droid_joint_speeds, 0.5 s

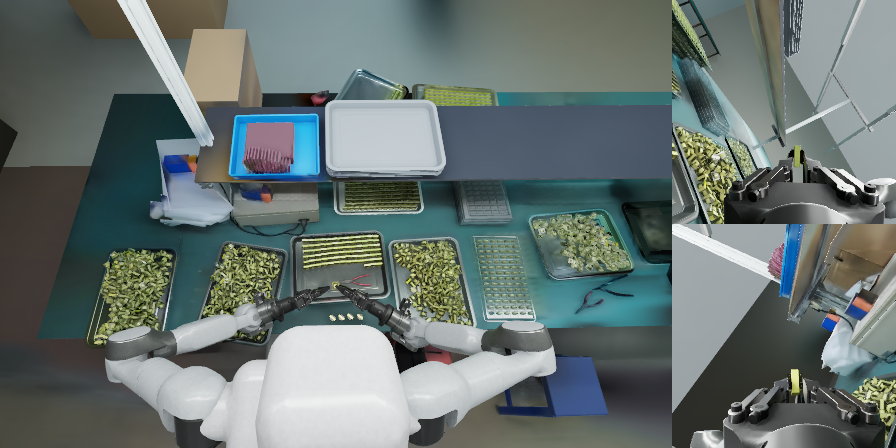R joints -22 24 -80 100 121 28 -61, 323 -65 236, 47 86 18, 47 -7 -88, 18. L joints 30 -38 61 -95 -106 -14 49, 317 -29 233, 32 -92 21, -47 3 88, 14. Camera 67 -36 1339, 40 -2 -92, -2 -100 2

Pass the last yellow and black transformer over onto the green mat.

[0.27, -0.67, 0.02, 0.39, -1.15, -0.41, 0.92, 0.87, 0.07, 0.25, -0.09, 0.14, -0.04, 0.15, 0.37, 0.83]
